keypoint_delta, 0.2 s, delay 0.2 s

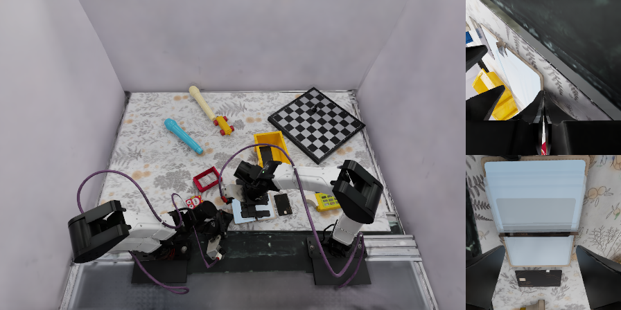R 82 917 352, -25 97 -4, -14 0 99, 92. L -13 942 306, 73 67 12, -66 74 -10, 0. Camera 953, 0 85 53, 100 1 0

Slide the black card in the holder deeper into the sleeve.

R493511497496498493494500502 L499502500500500498500500499
